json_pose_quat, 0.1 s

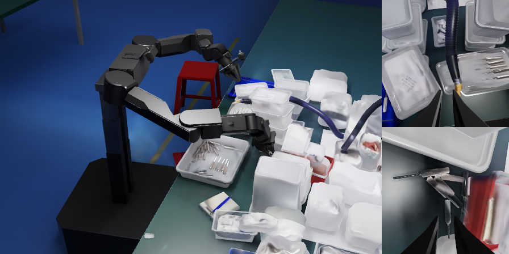R 782 -172 61, 42 19 -89, 91 -14 40, 21. L 598 164 226, 64 -19 -75, -28 -96 0, 15. Base. Camera 727 -1754 1248, -15 81 -56, 98 19 0
{"right": {"position": [0.782, -0.172, 0.061], "rotation": [0.074, 0.720, 0.653, 0.224], "gripper": 0.021}, "left": {"position": [0.598, 0.164, 0.226], "rotation": [0.050, 0.926, -0.133, 0.351], "gripper": 0.015}, "base": [0.000, 0.000, 0.000]}

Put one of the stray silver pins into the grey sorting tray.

{"right": {"position": [0.789, -0.175, 0.049], "rotation": [0.072, 0.718, 0.653, 0.228], "gripper": 0.022}, "left": {"rotation": [0.050, 0.926, -0.133, 0.350]}}
